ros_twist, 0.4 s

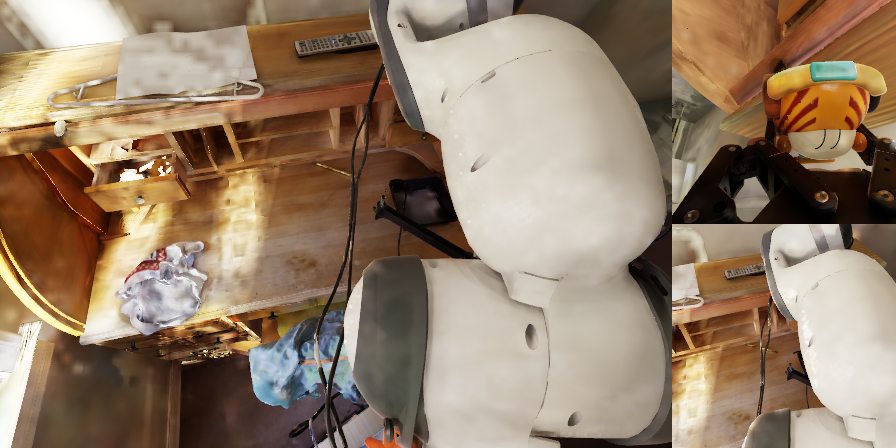R 563 581 690, 63 22 -74, -36 93 -3, 70. Camera 3 179 1026, 26 42 -87, 85 -53 0

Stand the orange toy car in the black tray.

twist: {linear: {x: -0.063, y: -0.088, z: 0.010}, angular: {x: -0.15, y: -0.08, z: 0.36}}
gripper: {position: 0.030}
